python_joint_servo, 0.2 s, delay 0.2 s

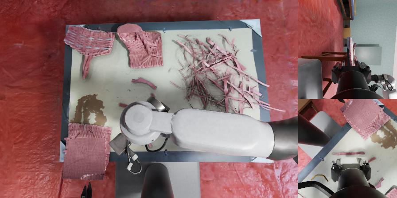R joints -13 70 -58 100 -29 -36 -78, 262 64 41, -10 10 -99, 72 69 0, 68. L joints 117 -72 -13 -64 -113 -5 79, 27 282 4, 99 0 -14, 14 1 99, 40. Camera 300 1 698, 12 4 -99, 0 -100 -5
right.servo_j([-0.231, 1.225, -1.016, 1.749, -0.498, -0.626, -1.356])
right.gripper.move(0.068)
left.servo_j([2.047, -1.250, -0.233, -1.111, -1.979, -0.079, 1.376])
left.gripper.move(0.040)

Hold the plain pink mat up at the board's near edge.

right.servo_j([-0.230, 1.225, -1.017, 1.748, -0.496, -0.625, -1.355])
left.servo_j([1.952, -1.224, -0.240, -1.050, -1.963, -0.034, 1.411])
left.gripper.move(0.024)
